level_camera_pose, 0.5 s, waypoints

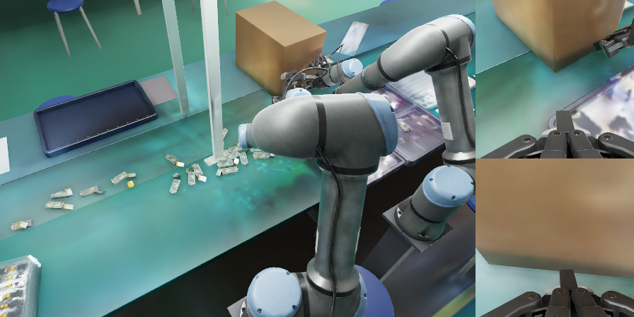R 307 904 1223, -46 69 55, 77 0 64, 0. L 192 775 964, 3 62 79, 100 0 -4, 0. Camera 956, 0 76 65, 100 0 0
R577726556454569555577500564000 L548694491503562579600500496000

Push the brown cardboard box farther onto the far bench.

R570727556454570555577500564000 L547690484503561579600500496000
